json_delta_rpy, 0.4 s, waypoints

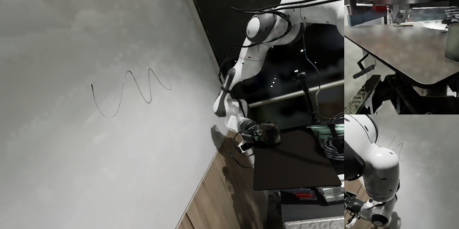R 339 -59 94, -66 75 2, -75 -66 0, 62. Camera 216 595 444, 61 -78 -18, -76 -49 -43

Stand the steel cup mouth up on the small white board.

{"arm": {"position": {"x": 3.8, "y": 2.8, "z": -7.3}, "rotation": {"roll": -0.1, "pitch": 0.4, "yaw": -1.0}, "grip": 1.00}}
